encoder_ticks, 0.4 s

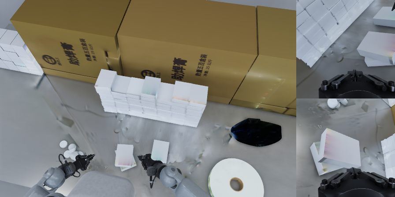R joints -37 30 -30 121 -6 -19 -28, 390 -11 154, 38 65 -66, 80 13 59, 2. L joints 112 -47 -49 -133 1 22 25, 333 247 179, 70 -34 -62, -66 -64 -39, 4. Camera 7 -169 1511, 50 12 -86, 22 -98 -1
1633,2388,1707,3429,1977,1836,1731,2,3319,1510,1488,533,2058,2296,2336,4

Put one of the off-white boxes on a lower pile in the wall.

1632,2409,1697,3418,1963,1830,1735,2,3192,1620,1659,559,2175,2308,2334,2
